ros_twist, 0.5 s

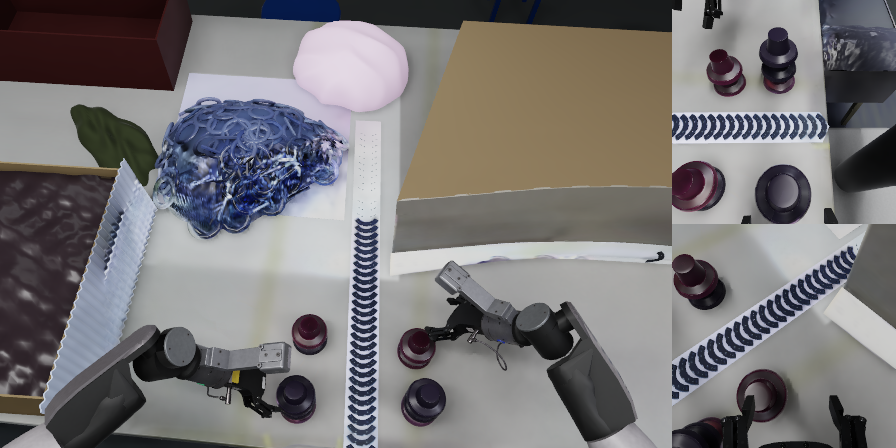R 440 -188 166, 34 46 -82, 80 -60 0, 70. L 278 129 175, 3 -57 -82, -100 -4 0, 70. Camera 50 19 1222, 49 1 -87, 6 -100 2

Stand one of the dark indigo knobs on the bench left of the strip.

right_twist: {linear: {x: 0.000, y: 0.000, z: 0.000}, angular: {x: 0.00, y: 0.00, z: 0.00}}
right_gripper: {position: 0.070}
left_twist: {linear: {x: 0.006, y: -0.043, z: -0.052}, angular: {x: 0.00, y: 0.00, z: 0.00}}
left_gripper: {position: 0.070}
